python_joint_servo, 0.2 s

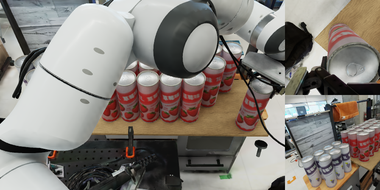R joints -38 50 -16 -76 15 125 -13, 482 -561 249, 0 1 -100, 70 72 0, 79. Camera -131 -209 908, 66 6 -75, 5 -100 -4
arm.servo_j([-0.666, 0.878, -0.273, -1.322, 0.262, 2.173, -0.222])
arm.gripper.move(0.079)

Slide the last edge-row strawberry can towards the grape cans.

arm.servo_j([-0.664, 0.868, -0.275, -1.331, 0.261, 2.181, -0.223])
arm.gripper.move(0.071)
